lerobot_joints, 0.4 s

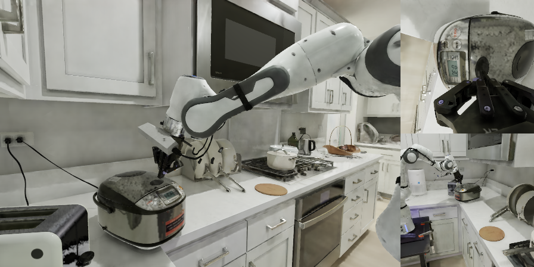R joints -21 4 49 -114 -14 139 106, 603 286 232, 40 11 -91, 86 30 41, 0. Camera -2 572 431, 80 -60 -8, -60 -80 1
{"j1.pos": -21.1, "j2.pos": 4.1, "j3.pos": 48.8, "j4.pos": -113.5, "j5.pos": -13.8, "j6.pos": 139.4, "j7.pos": 105.7, "grip.pos": 0}

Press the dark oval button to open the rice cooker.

{"j1.pos": -20.4, "j2.pos": 8.0, "j3.pos": 48.6, "j4.pos": -113.0, "j5.pos": -17.2, "j6.pos": 142.6, "j7.pos": 107.8, "grip.pos": 0}
